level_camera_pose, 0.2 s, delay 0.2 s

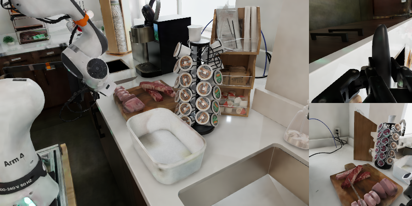R -334 416 908, -37 55 75, -14 -83 54, 28. Camera 512, -4 50 87, 100 8 0
R416604477463555575486417554028

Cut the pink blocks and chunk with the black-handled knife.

R423599471465567566480426565000
